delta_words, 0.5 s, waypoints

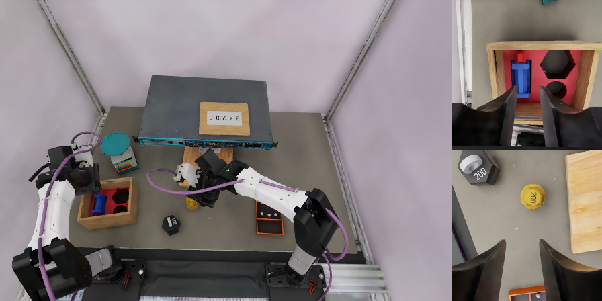R -57 826 368, -53 84 10, 21 1 98, 46. L -444 818 395, -10 86 49, 99 2 17, 32. Camera 964, 2 82 57, 100 -3 0

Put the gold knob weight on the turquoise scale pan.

R left 48 down 35 away 33 ccw 6 tipright 4 close 1 L right 21 up 56 away 26 tipaway 14 ccw 6 tipleft 2 close 1
